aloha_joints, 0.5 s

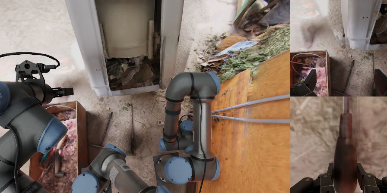R joints -95 -154 -156 30 92 9, 170 -351 34, -17 5 -98, -27 -96 0, 37. L joints -46 -54 -111 -85 70 41, 374 258 672, 47 -4 -88, -4 -100 2, 88. Camera 74 -4 1242, 38 -13 -92, -16 -98 8
[-0.803, -0.935, -1.944, -1.486, 1.215, 0.724, 1.00, -1.666, -2.692, -2.714, 0.522, 1.602, 0.156, 0.43]

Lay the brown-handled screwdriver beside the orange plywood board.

[-0.803, -0.935, -1.944, -1.486, 1.215, 0.724, 1.00, -1.665, -2.717, -2.703, 0.538, 1.602, 0.156, 0.14]
